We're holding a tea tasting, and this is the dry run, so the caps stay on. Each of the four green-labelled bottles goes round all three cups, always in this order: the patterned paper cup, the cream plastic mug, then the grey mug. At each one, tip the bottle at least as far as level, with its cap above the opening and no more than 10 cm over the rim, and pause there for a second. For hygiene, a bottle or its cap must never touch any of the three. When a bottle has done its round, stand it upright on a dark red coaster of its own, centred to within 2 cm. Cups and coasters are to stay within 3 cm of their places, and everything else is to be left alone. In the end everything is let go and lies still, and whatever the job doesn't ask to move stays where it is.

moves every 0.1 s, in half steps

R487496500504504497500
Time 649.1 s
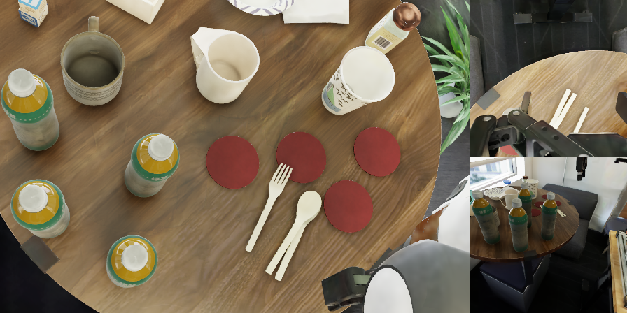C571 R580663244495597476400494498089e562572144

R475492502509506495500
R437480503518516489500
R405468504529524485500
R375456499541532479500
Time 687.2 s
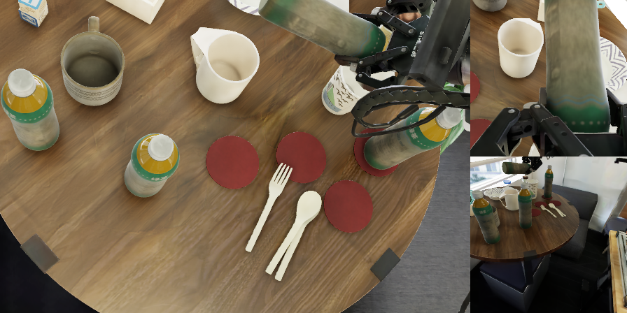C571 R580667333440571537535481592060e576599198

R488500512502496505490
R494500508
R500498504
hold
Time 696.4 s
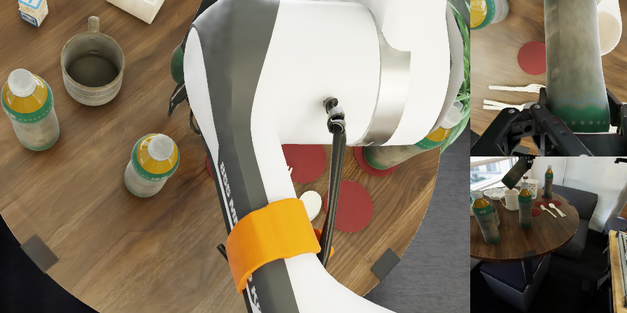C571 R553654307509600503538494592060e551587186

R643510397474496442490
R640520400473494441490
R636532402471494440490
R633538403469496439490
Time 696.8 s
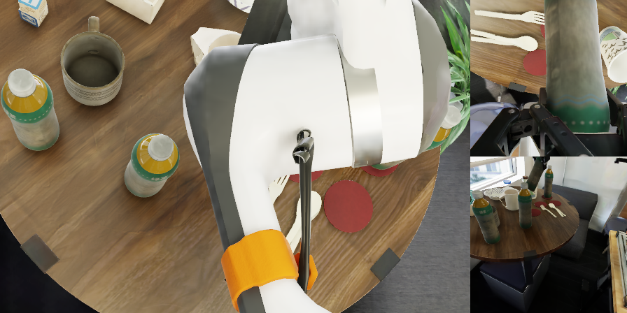C571 R572655299538592493534493594060e551585184

R631548404467496438490
R630554406467496438490
R622564414470496442490
R614572421471496444490
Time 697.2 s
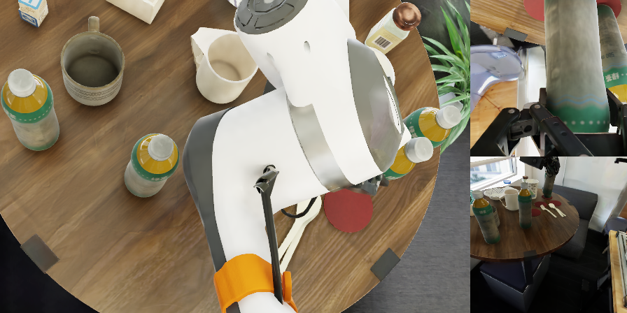C571 R592662289566573483530495595060e550586184

R585574436477498460490
R560574453482498472490
R533560467489498486490
R520544476493498492490
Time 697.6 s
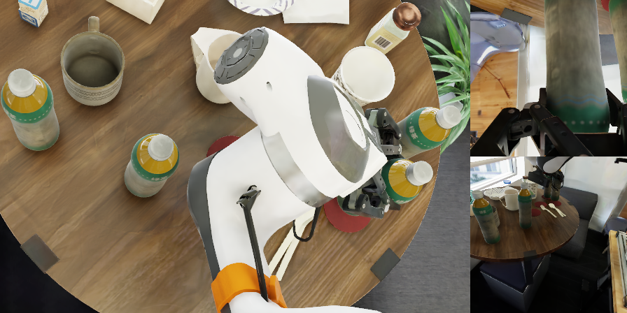C571 R603675283578558477529498596060e548589188

R511522481495498497490
R508508482
R508500482
R508498482
R508498482
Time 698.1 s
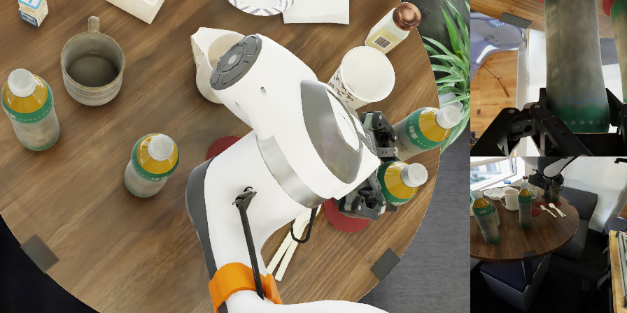C571 R603677283579557477529498596060e547589189

R508498482
R506500483
R502500486
R501498489
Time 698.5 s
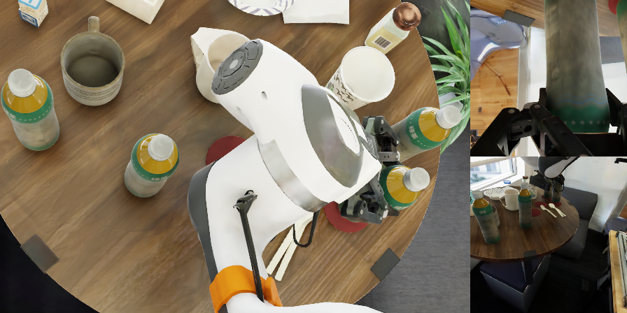C571 R604677281579556476529499596060e547589188

R499496493
R500494496
R501496498
hold
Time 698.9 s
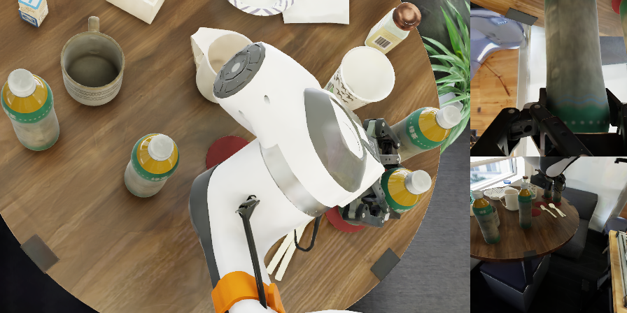C571 R604677280579557477529500596060e547588187

hold
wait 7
R501510503
R501520503
R501522503
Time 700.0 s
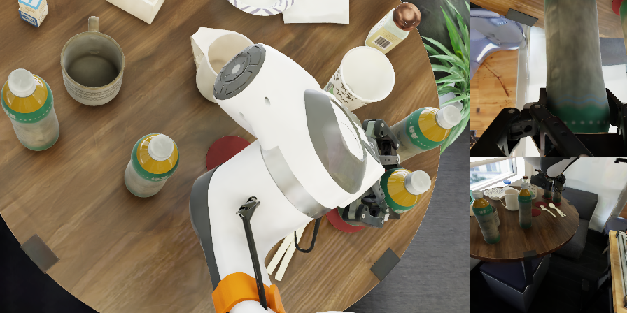C571 R604677280579557477528500596060e547588187

R501524503
R501518503
R501512503
R502508501
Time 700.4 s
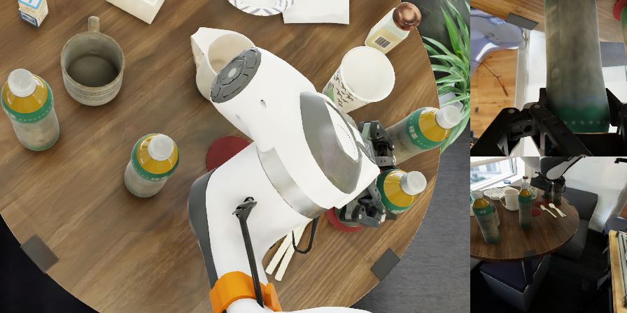C571 R604679280579557477527501596060e547589188

R502506501
R502504501
R502504501
hold
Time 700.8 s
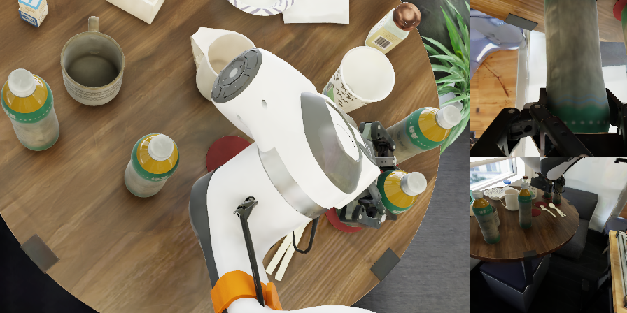C571 R604680280579557477528501596060e547589188

hold
hold
hold
hold
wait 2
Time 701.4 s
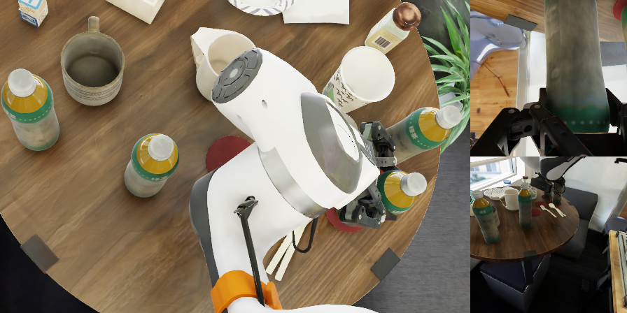C571 R604680280579557477528500596060e547589188

R496500503500500500529
R496500503500500500529
R497498501500500500529
R497500501500500500521
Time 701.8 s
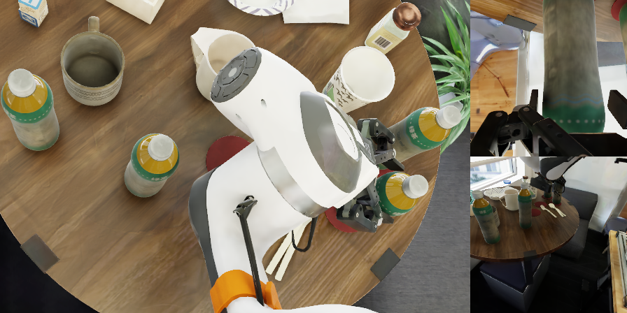C571 R604680280579557477528500596080e547589188

R488492503500502500513
R475484506498502499505
R443456513499498502500
R416432518499496506500
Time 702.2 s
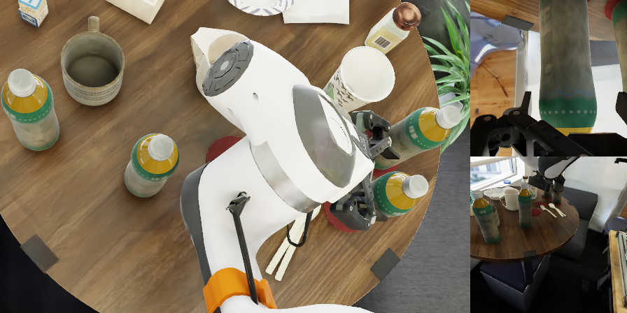C571 R600677283579557478527499596089e547589188

R391400520501486516500
R379376514501476527500
R372378504500466533500
R370388494500460533500
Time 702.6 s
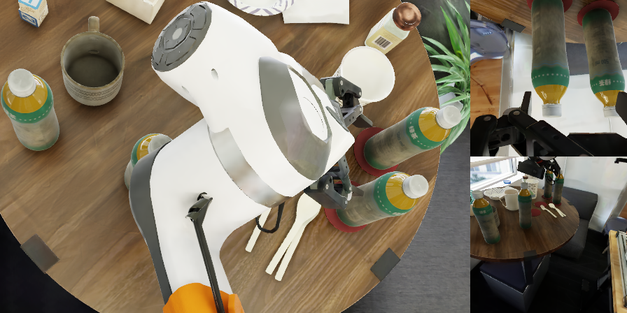C571 R582661289576565490516497599089e546585182

R356426488497458525500
R341462485497456516500
R329506484495456506500
R324534484495456497500
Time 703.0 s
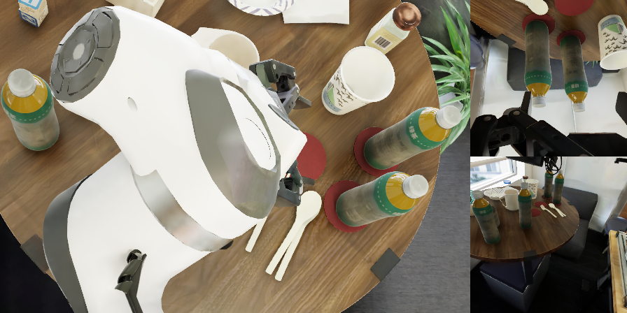C571 R558653289570571506495497600089e545581174

R328550486495456491500
R333554488498458486500
R339558486500460485500
R339560486500462485500
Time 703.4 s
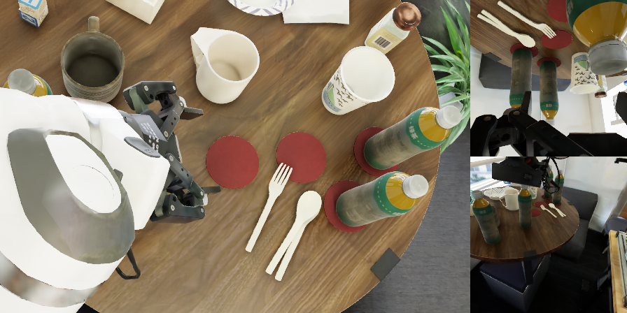C571 R533658288571568518476499597089e539582173

R356554483501464487500
R370548481501468489500
R407534485502476492500
R437524488503482495500
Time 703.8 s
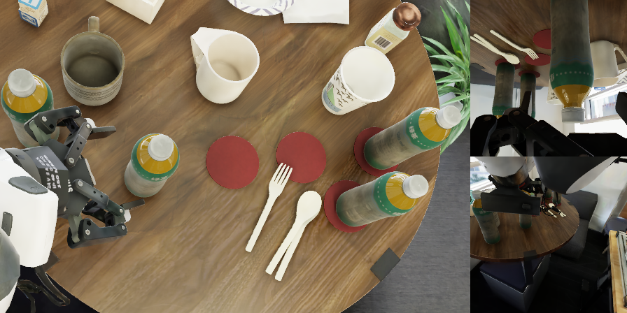C571 R510667284570565530460500592089e532584173

R470512497502488496500
R490506502501494498500
hold
R504502502
R504502502
R504502502
R504502502
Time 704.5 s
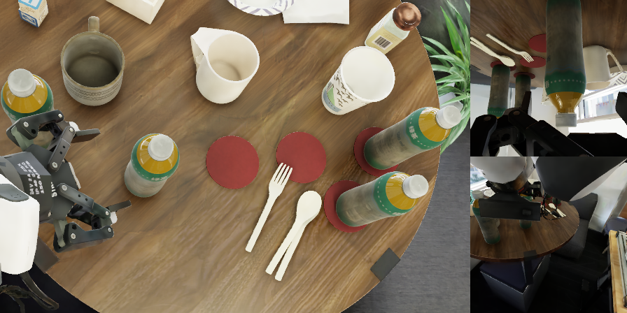C571 R507667284569564533457500590089e531585173

R504502502
R503504499
R502502496
R500502496
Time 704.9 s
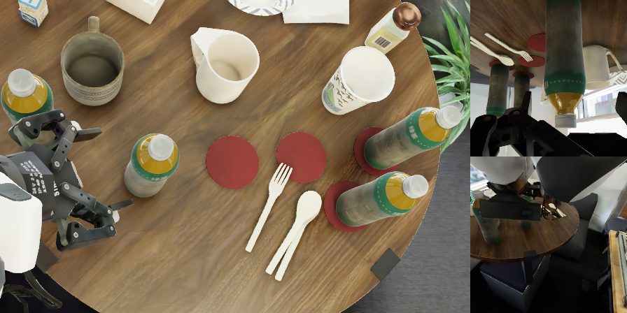C571 R508668284569564533457500590089e531585173

hold
hold
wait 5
R509506504501502498500
R517514510502504496500
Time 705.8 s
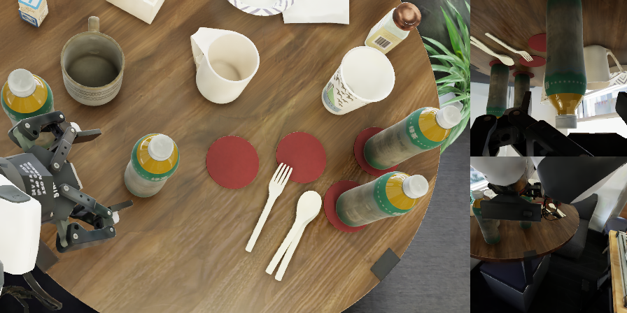C571 R508668284570563533457500590089e531585174

R541536521503508493500
R562560533503512493500
R569570537505510494500
R566570538504508497500
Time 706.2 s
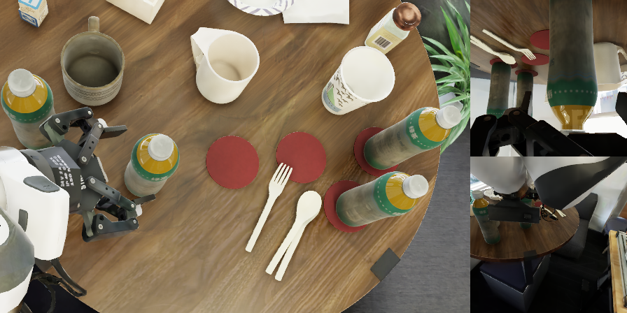C571 R516674288573561531460501592089e530586176

R551554528503506499500
R535538519
R516520512
R506512507
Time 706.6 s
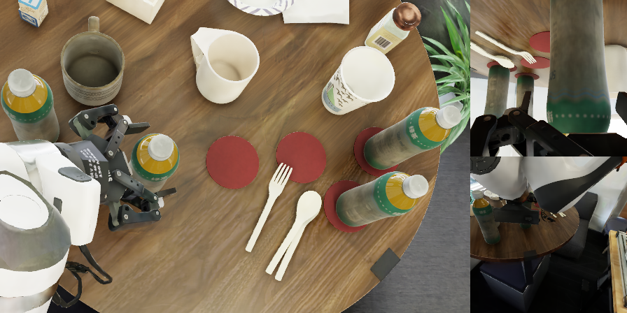C571 R522680290574560530461502592089e531588178

R500508504
R498508504
R500508504
R500506504
R501506503
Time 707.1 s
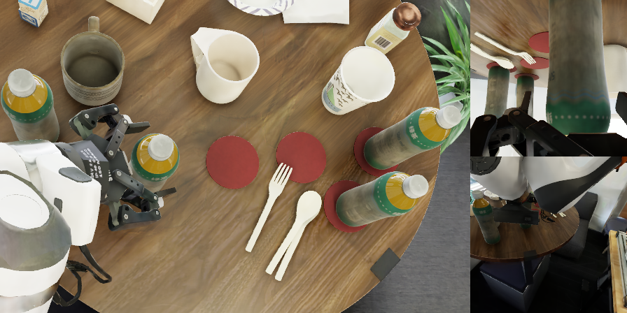C571 R522680290574560530461501592089e531588179

R499506502
R499504502
hold
hold
